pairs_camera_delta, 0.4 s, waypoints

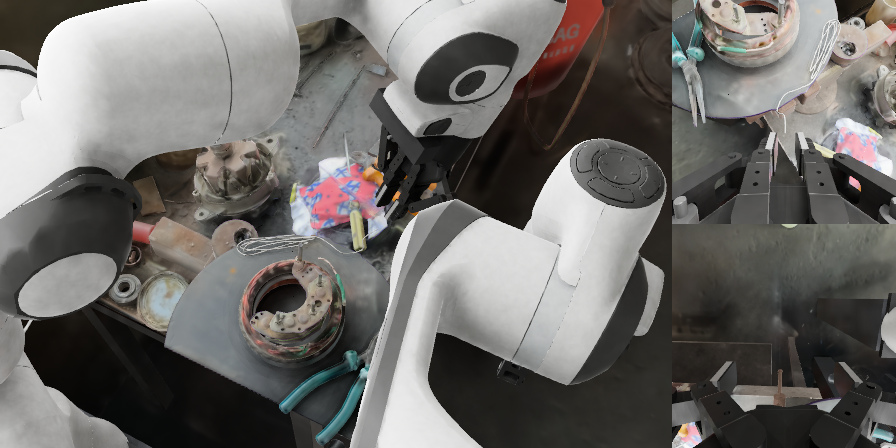R 205 122 840, 0 49 87, -43 79 -44, 85. L 70 -28 950, -37 62 69, -50 -76 42, 17. Camera 1102, 0 -48 -88

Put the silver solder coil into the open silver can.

L: position x=-19 y=+31 z=+32 rotation rx=+0.5 ry=+0.1 rz=-0.7 grip=+1
